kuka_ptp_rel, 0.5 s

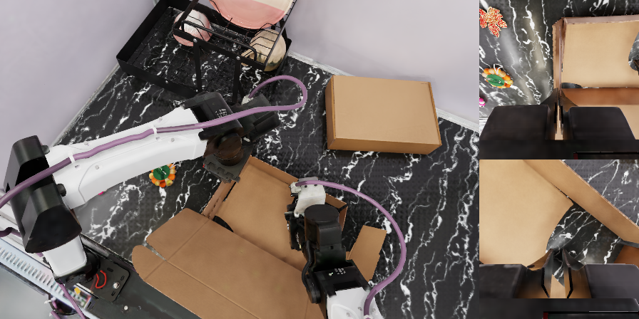R joints 35 95 43 4 -1 -1, 310 -83 20, 54 40 -74, 60 -80 1, 15. L joints -33 112 96 -67 -4 -29, 313 104 104, 14 -1 -99, -5 -100 0, 1. Camera 146 -20 750, 31 17 -94, 45 -89 -1

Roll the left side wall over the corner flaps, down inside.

R: PTP_REL {A1 0.07, A2 0.00, A3 0.06, A4 -0.06, A5 0.05, A6 0.06}
R: GRIP(15.7)
L: PTP_REL {A1 -0.02, A2 -0.14, A3 -0.25, A4 0.11, A5 0.00, A6 -0.04}
L: GRIP(0.2)
